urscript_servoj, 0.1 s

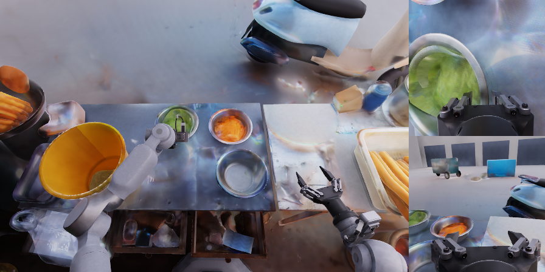R joints -97 62 71 133 41 -36 -27, 419 -339 274, 93 24 -28, 24 -97 -2, 90. L joints 11 -60 21 -76 41 32 69, 665 186 53, 44 1 -90, -90 1 -44, 36. Camera 153 1 974, 50 4 -86, 1 -100 -3
servoj([-1.6867, 1.0790, 1.2391, 2.3268, 0.7084, -0.6349, -0.4713]) # right
rq_move(0) # right
servoj([0.1842, -1.0424, 0.3708, -1.3195, 0.7171, 0.5666, 1.1968]) # left
rq_move(154) # left

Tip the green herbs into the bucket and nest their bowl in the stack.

servoj([0.2030, -1.0583, 0.3385, -1.3116, 0.7469, 0.5493, 1.2095]) # left
rq_move(153) # left
